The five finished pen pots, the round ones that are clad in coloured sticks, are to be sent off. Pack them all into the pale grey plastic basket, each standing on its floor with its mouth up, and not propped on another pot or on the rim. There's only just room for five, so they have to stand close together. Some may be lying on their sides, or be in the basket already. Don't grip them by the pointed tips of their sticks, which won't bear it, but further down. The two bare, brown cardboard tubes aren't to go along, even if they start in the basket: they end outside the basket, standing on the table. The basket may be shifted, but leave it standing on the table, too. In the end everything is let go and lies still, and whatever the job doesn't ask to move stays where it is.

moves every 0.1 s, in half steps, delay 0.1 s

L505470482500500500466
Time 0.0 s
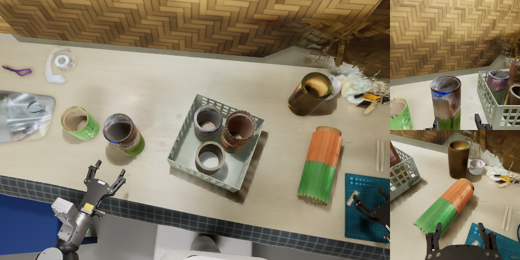C574 R623702262479557579597500526071e581678153 L439698282536523590593497464071e418641152

L509440464500500500466
L507456472500500500477e543466468
L503486490500500500494e530498484
hold
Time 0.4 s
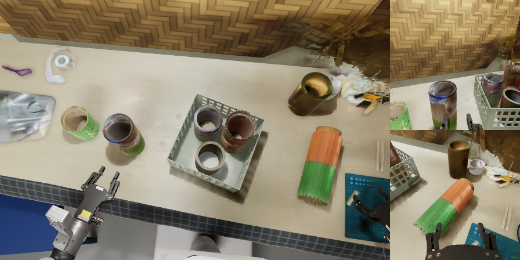C574 R623702262479557579597500526071e581678153 L440691278536523590593497464038e422636148

hold
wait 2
L504502502e500502500
L512506508499502497500e498514504
L523510516497504492500e496528509
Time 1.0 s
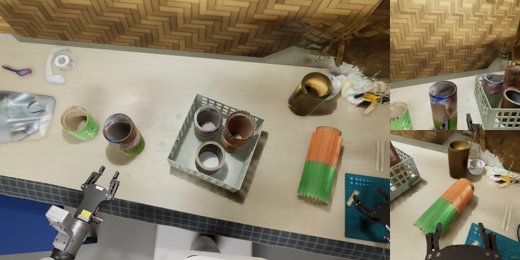C574 R623702262479557579597500526071e581678153 L441691278536523590593497464037e423639149

L537514525498506490500e493544514
L548518533497508487500e491558522
L563520540496510485500e489568530
L578516546497514483500e487578540
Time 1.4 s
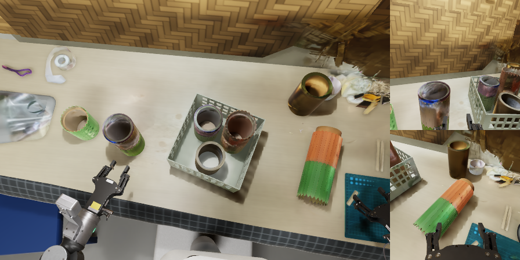C574 R623702262479557579597500526071e581678153 L450695284543523588590488459037e421649153

L591514550496518485500e486584551
L601510553496524487500e486588563
L613502552496528487500e487588574
L618496550496530489500e486584585
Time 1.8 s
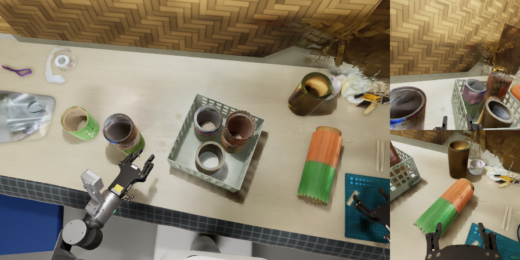C574 R623702262479557579597500526071e581678153 L470698294558522579581476447037e419665165

L625492545496532494500e486578596
L623490540496534500500e487570606
L620488533497536505500e488560613
L612488527499536511500e487548619
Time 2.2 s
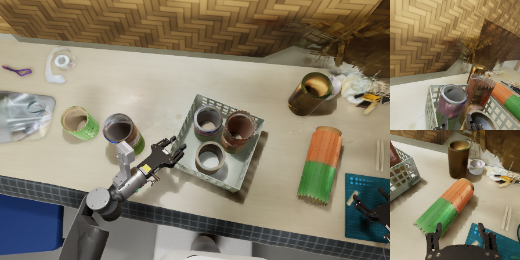C574 R623702262479557579597500526071e581678153 L494697301575524562567473430037e417678184

L599490521499536515500e488536622
L586494516499534520500e490522623
L569498514501530525500e490510618
L553500515501526530500e490500614
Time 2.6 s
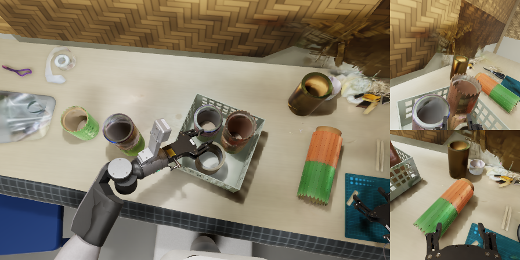C574 R623702262479557579597500526071e581678153 L512697304583537542552479417037e415684207

L537504516502522532500e491490607
L521506520503518530500e491482598
L508506520503514530500e491476589
L497508523503510530500e492472579
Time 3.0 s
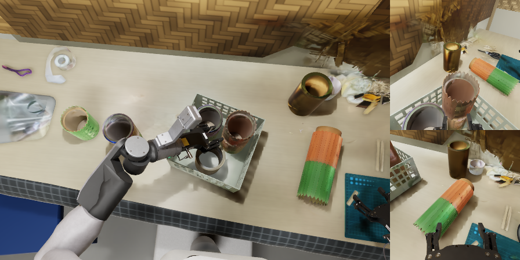C574 R623702262479557579597500526071e581678153 L517699307578554532544489411037e413681226

L490506524504508529500e493472568
L484504523504506524500e495472555
L484502519502502519500e495476542
L486504515502500514500e496482530
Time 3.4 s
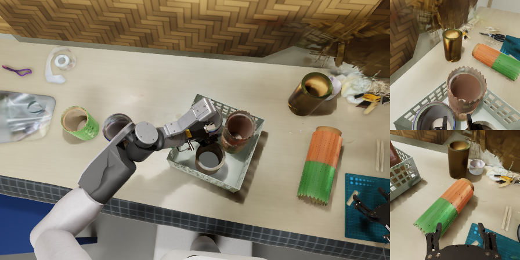C574 R623702262479557579597500526071e581678153 L515700310569566530541498409037e412677237

L490502511502500510500e497488519
L493502505e498494508
L496502503
L497504501
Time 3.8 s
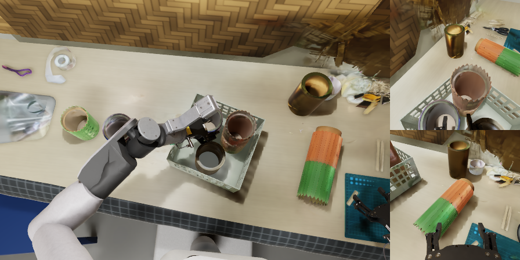C574 R623702262479557579597500526071e581678153 L514700312566569530541500409037e412675240

L497504501
L497504501
L497504501
hold
hold
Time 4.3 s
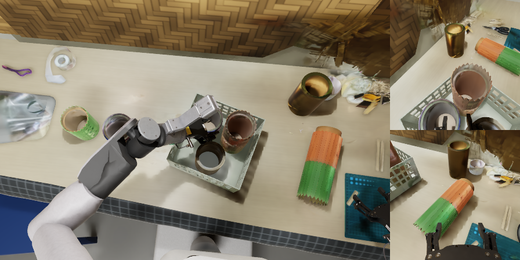C574 R623702262479557579597500526071e581678153 L514700312566569530541500409037e412675240

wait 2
L504506502
L507514504
L512516504
L512516504
L512516504
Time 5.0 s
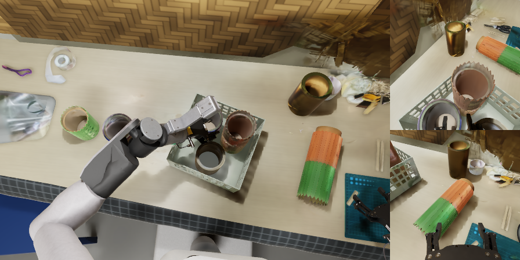C574 R623702262479557579597500526071e581678153 L515703312566569530541500409037e413675241

L512516504e500496509
L512514504e499492511
L503514504500500500491
L502516501500500500491
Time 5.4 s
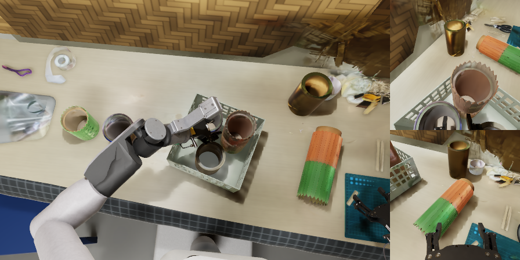C574 R623702262479557579597500526071e581678153 L517706313566569530541500409035e413675241

L500520500500500500494
L501518498
L501516498
L500514500
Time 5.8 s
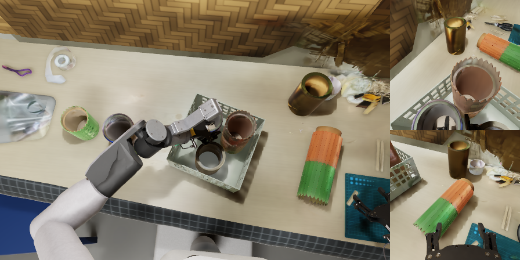C574 R623702262479557579597500526071e581678153 L517710313566569530541500409029e413676241

L500514500
L501514498
L503510499e496492504
L503504499e495492506
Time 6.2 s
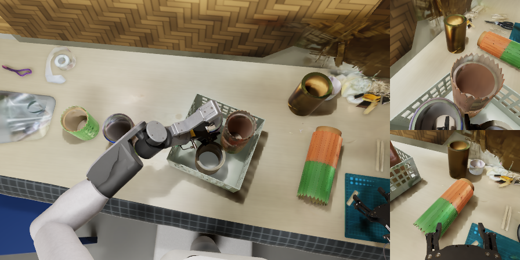C574 R623702262479557579597500526071e581678153 L517712313566569530541500409029e413676241

hold
hold
hold
L500498500500500500471
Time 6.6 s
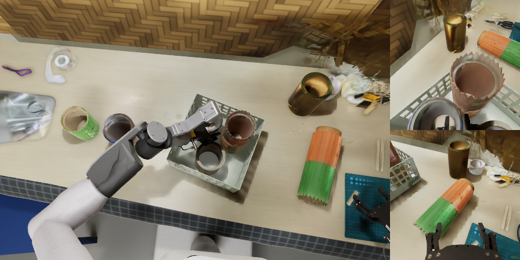C574 R623702262479557579597500526071e581678153 L517712313566569530541500409029e412675241

L500500500500500500471
L500500500500500500483
L500500500500500500490
L500500500500500500490
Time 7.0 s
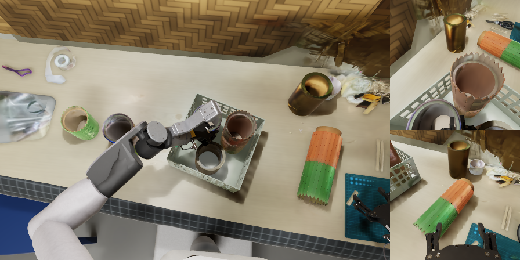C574 R623702262479557579597500526071e581678153 L517712313566569530541500409012e412675241

L500500500500500500490
L500494500
L500488500
L502488501
L501490503
L502494501
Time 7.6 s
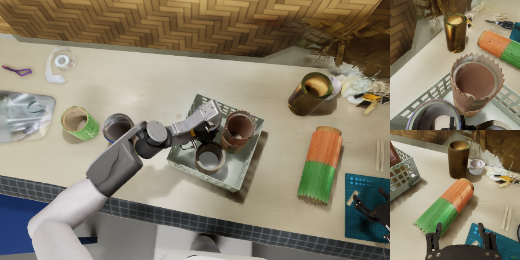C574 R623702262479557579597500526071e581678153 L516712313565570530542500409012e412675241

L502494501
L502496501
L502496501
L503496499
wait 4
L490498529
L480498557
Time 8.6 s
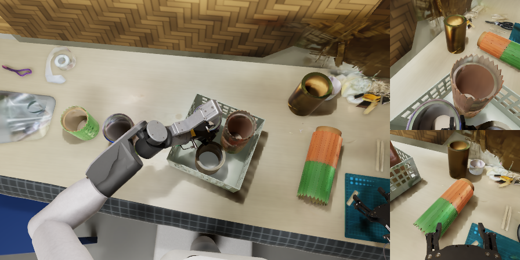C574 R623702262479557579597500526071e581678153 L517711314566569529541499409012e412674242

L479500555
L490508524
L498514504
L500514500498500499520
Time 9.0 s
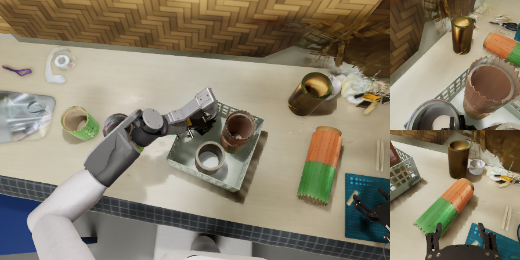C574 R623702262479557579597500526071e581678153 L514711321566569530541500409012e413673245

L500508500498500499520
L498506499500500500516
L498506499
L496506498
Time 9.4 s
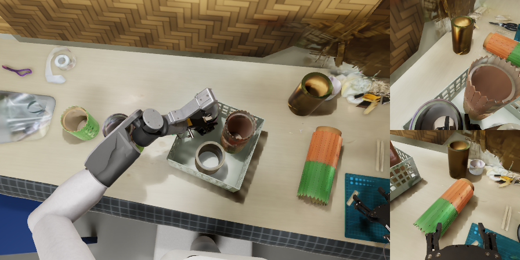C574 R623702262479557579597500526071e581678153 L515711321566568530541500409030e413673245

L496506498
L497504501
L497490501
L497474501
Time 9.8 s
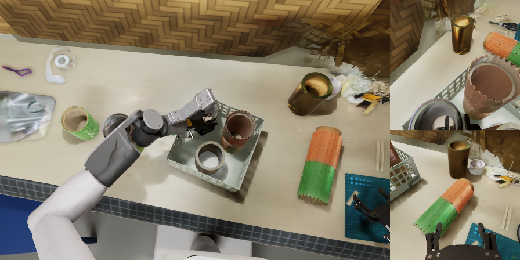C574 R623702262479557579597500526071e581678153 L514712321566569530541500409030e413672246

L500444500
L502424501
L514412525
L525412548
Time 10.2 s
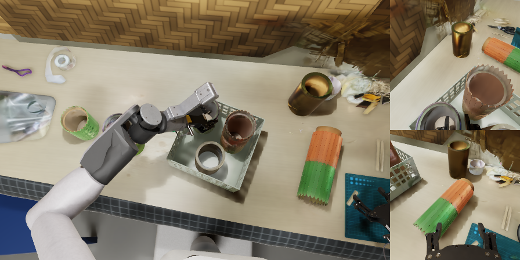C574 R623702262479557579597500526071e581678153 L515699322566569529541499409030e414669250

L534410562e534460575
L536412563e534450575
L532412565
L534410562
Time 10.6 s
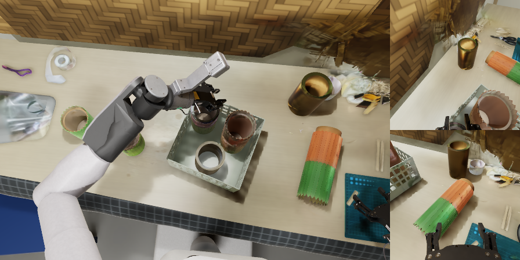C574 R623702262479557579597500526071e581678153 L521682334566569530541500409030e420663262

L521444535
L507478513
hold
hold
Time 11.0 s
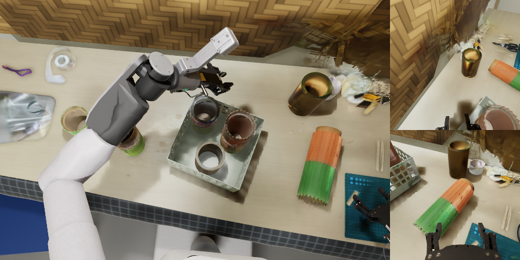C574 R623702262479557579597500526071e581678153 L523675339566569530541500409030e425657269

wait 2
L510504494497504501500e504496504
L532508480497514505500e516486517
L557514466496524512500e531470531
L574520450495534518500e544452542
L571526444496540525500e554436549
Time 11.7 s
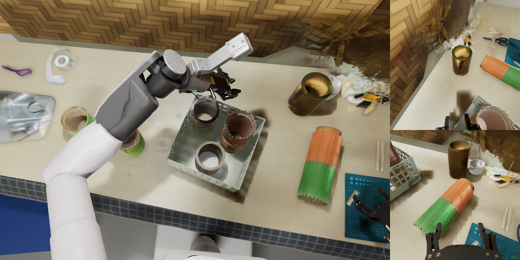C574 R623702262479557579597500526071e581678153 L533679332564575517527499404030e430651273

L556532446496542534500e561424548
L532534454497538541500e565414544
L506530470502532546500e563410536
L484524487504526545500e557412524
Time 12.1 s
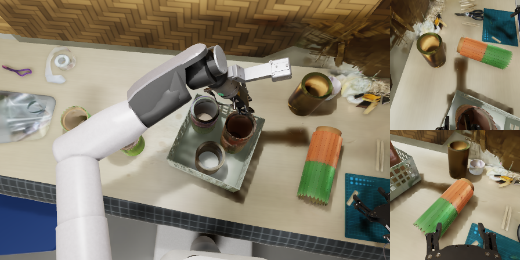C574 R623702262479557579597500526071e581678153 L540686321544590499499499400030e441637281

L470514501504518540500e548420515
L468504511506510532500e537436507
L476498512505506521500e523460503
L490498506503502508500e511484501
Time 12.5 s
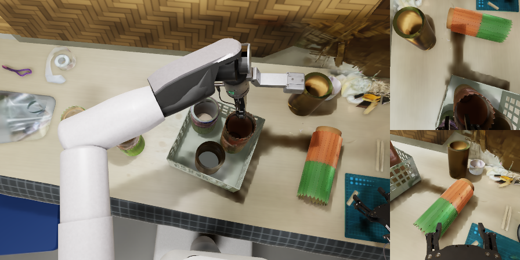C574 R623702262479557579597500526071e581678153 L535688321522597498490500400030e448625284

hold
hold
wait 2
L502508501500500500507
L504514500500502500507
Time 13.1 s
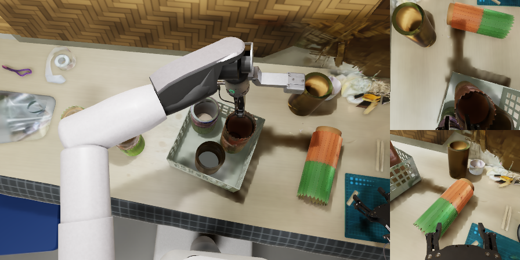C574 R623702262479557579597500526071e581678153 L534688322522598498490501400032e449624284

L505520498500502500505
L507522499e509488500
L507522499e509482500
L500516504
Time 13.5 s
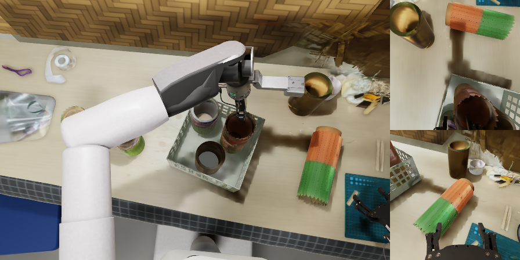C574 R623702262479557579597500526071e581678153 L536693321522598498490500401036e450624284

L501516503502500501493
L502518501500500500493
L501522498497500501494e504494500
L500522500e504492500
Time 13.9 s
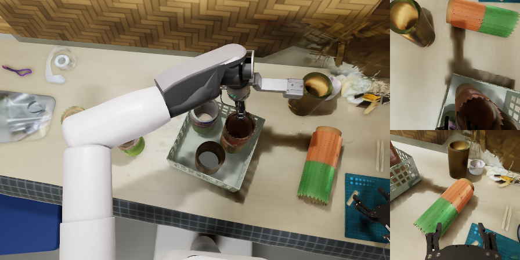C574 R623702262479557579597500526071e581678153 L536696321522598497490499400030e451623284

L497520505
L499520502
L501522498
L501520498
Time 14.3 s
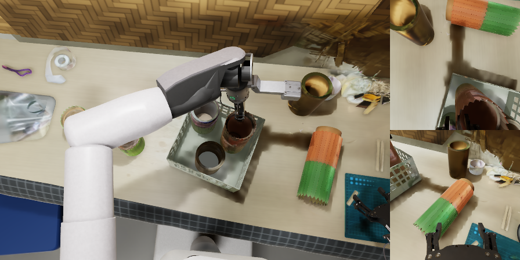C574 R623702262479557579597500526071e581678153 L536700321521598498490500400029e452624284

L501518498
L500516500
L502516501e502494501
L502516501e503494499
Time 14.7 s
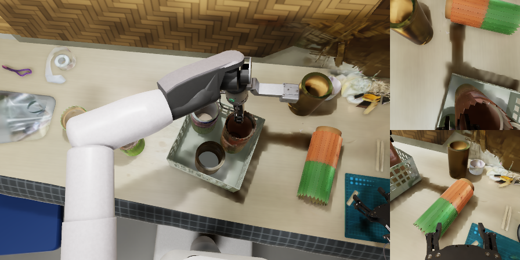C574 R623702262479557579597500526071e581678153 L536703321522598497490499400029e452625284

L498514504
L500510500
L501506498
hold
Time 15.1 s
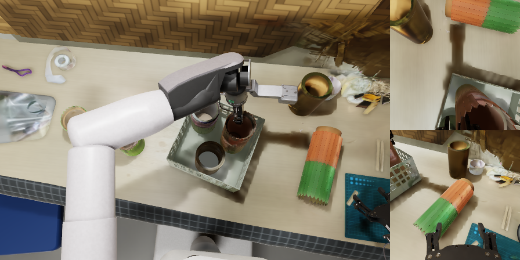C574 R623702262479557579597500526071e581678153 L536705322521598498490500400029e453625284

hold
hold
L500500500501500498471
L500500500501500498471
L500500500500500500483
